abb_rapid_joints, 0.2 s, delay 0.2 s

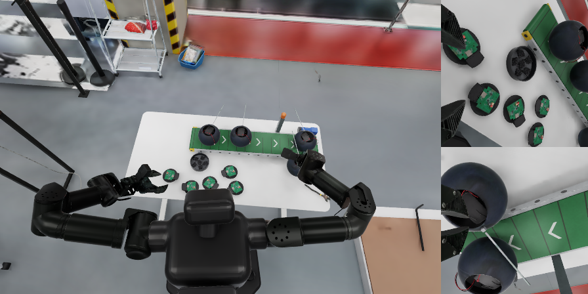R joints -103 -87 121 -119 -22 52 20, 457 -505 150, 50 -20 -84, 76 -38 53, 14. L joints 14 108 -28 -127 64 -4 -7, 347 244 143, 41 -58 -71, -82 -58 0, 72. Camera -147 -27 1395, 48 -2 -88, -2 -100 1
T_ROB_R: MoveAbsJ [-103.1,-87.5,120.8,-119.1,-21.6,52.1,19.8], vmax, fine, tool0;
T_ROB_R: g_MoveTo 14.4;
T_ROB_L: MoveAbsJ [14.2,108.5,-28.2,-127.3,64.3,-4.0,-7.4], vmax, fine, tool0;
T_ROB_L: g_MoveTo 71.8;

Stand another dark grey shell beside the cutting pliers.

T_ROB_R: MoveAbsJ [-104.0,-82.4,120.0,-123.0,-17.3,49.2,21.1], vmax, fine, tool0;
T_ROB_R: g_MoveTo 15.6;
